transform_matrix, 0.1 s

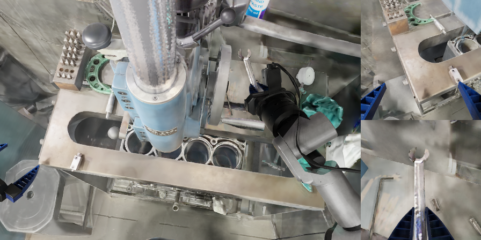R 571 -171 44, 72 26 -64, 34 -94 0, 15. L 245 412 115, 75 -33 -57, -39 -92 2, 102. Camera 164 -10 878, 31 5 -95, 16 -99 0
right matrix: 0.603 0.344 0.720 0.571 0.219 -0.939 0.265 -0.171 0.767 -0.002 -0.642 0.044; gripper: 0.015
left matrix: 0.530 -0.389 0.754 0.245 -0.205 -0.921 -0.331 0.412 0.823 0.021 -0.568 0.115; gripper: 0.102

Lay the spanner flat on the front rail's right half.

right matrix: 0.598 0.359 0.717 0.567 0.229 -0.933 0.277 -0.171 0.768 -0.001 -0.640 0.044; gripper: 0.000
